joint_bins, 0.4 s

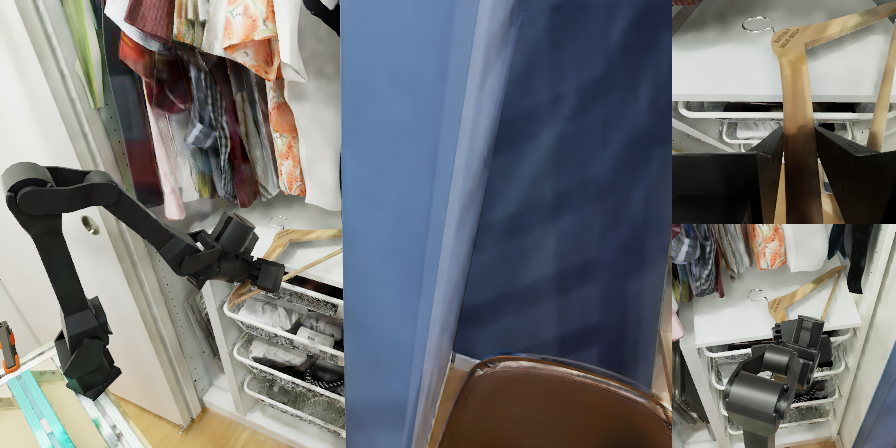R joints -28 94 31 18 -22 -20, 348 -115 36, 74 2 -67, 2 -100 -1, 22. Camera -246 -594 674, 74 35 -57, 41 -91 -2

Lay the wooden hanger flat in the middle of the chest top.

156 179 198 113 147 146 0
